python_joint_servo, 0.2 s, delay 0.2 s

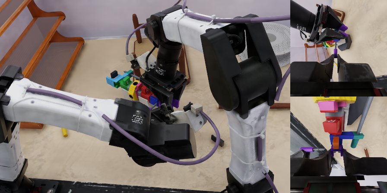R joints 33 103 86 -70 -16 -26, 241 -106 126, -12 25 -96, 85 -48 -23, 38. L joints -87 115 92 -57 -65 -11, 170 -59 164, 90 -1 -43, -40 -37 -84, 12. Camera -250 -196 701, 65 21 -73, 14 -98 -16
right.servo_j([0.580, 1.791, 1.499, -1.222, -0.272, -0.446])
right.gripper.move(0.038)
left.servo_j([-1.524, 2.014, 1.598, -0.987, -1.138, -0.194])
left.gripper.move(0.012)

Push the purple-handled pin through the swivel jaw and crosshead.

right.servo_j([0.580, 1.791, 1.499, -1.222, -0.270, -0.445])
right.gripper.move(0.024)
left.servo_j([-1.505, 2.056, 1.615, -0.981, -1.123, -0.158])
left.gripper.move(0.000)
